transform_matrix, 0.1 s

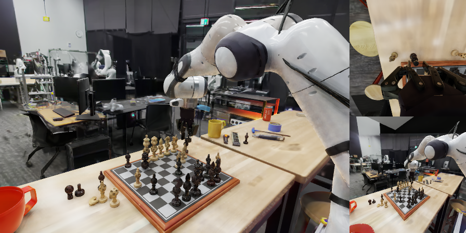R 648 -179 75, -2 0 -100, -100 3 2, 41. Camera 28 472 418, 72 -65 -25, -66 -75 5
matrix: -0.027 -0.999 -0.022 0.648 -1.000 0.027 0.004 -0.179 -0.004 0.022 -1.000 0.075; gripper: 0.041

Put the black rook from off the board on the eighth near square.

matrix: -0.008 -1.000 -0.005 0.651 -1.000 0.008 0.002 -0.183 -0.002 0.005 -1.000 0.074
